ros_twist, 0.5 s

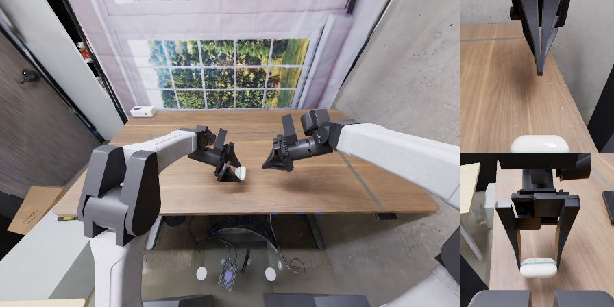R 395 -87 151, 15 87 -48, 98 -18 -2, 0. L 412 5 93, -16 -93 -32, -99 17 1, 59. Camera 87 37 547, 69 -1 -72, -2 -100 -1

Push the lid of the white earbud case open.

right_twist: {linear: {x: 0.021, y: 0.101, z: -0.013}, angular: {x: -0.02, y: -0.02, z: 0.02}}
right_gripper: {position: 0.000}
left_twist: {linear: {x: 0.000, y: 0.001, z: 0.000}, angular: {x: 0.00, y: 0.00, z: 0.00}}
left_gripper: {position: 0.017}
